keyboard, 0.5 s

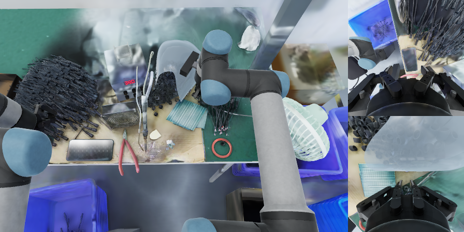R 99 719 435, -7 100 5, 49 -1 87, 24. L -353 592 197, 17 98 -4, 16 1 99, 85. Camera 748, 0 91 42, 100 0 0

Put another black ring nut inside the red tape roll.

R> d14 f1 s8 x24
